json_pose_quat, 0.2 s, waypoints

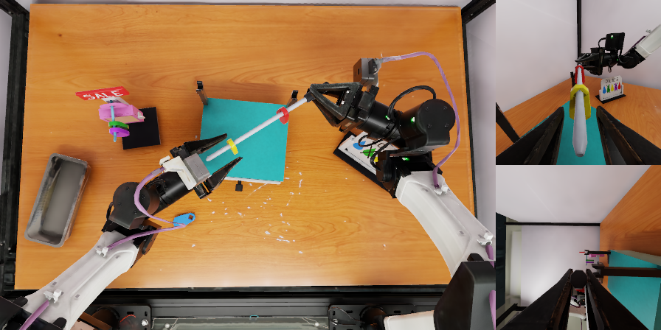R 474 -134 215, 41 91 0, -1 0 -100, 15. L 373 24 186, 54 -84 -1, -84 -54 0, 43. Camera 298 -3 755, 8 -2 -100, 0 -100 2
{"right": {"position": [0.474, -0.134, 0.215], "rotation": [0.691, -0.691, 0.155, -0.145], "gripper": 0.015}, "left": {"position": [0.373, 0.024, 0.186], "rotation": [0.337, 0.624, -0.338, 0.619], "gripper": 0.043}}

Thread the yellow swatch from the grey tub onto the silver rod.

{"right": {"rotation": [0.691, -0.691, 0.155, -0.144], "gripper": 0.000}, "left": {"position": [0.368, 0.033, 0.187], "rotation": [0.337, 0.624, -0.339, 0.619], "gripper": 0.044}}
